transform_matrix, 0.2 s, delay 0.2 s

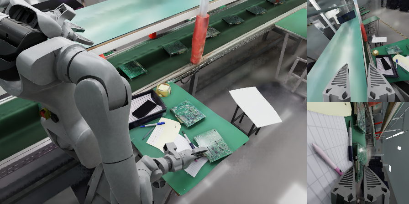R 377 -406 33, 83 -38 -40, 34 -21 92, 31. L 358 260 471, 76 -1 -65, -30 -89 -34, 76. Camera -266 -536 1046, 57 38 -73, 56 -83 0
right matrix: 0.436 0.338 0.834 0.377 0.899 -0.210 -0.384 -0.406 0.045 0.918 -0.395 0.033; gripper: 0.031
left matrix: 0.575 -0.304 0.759 0.358 -0.452 -0.892 -0.014 0.260 0.681 -0.335 -0.650 0.471; gripper: 0.076

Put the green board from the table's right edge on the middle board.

right matrix: 0.430 0.357 0.829 0.381 0.901 -0.224 -0.371 -0.405 0.053 0.907 -0.418 0.034; gripper: 0.000
left gripper: 0.078
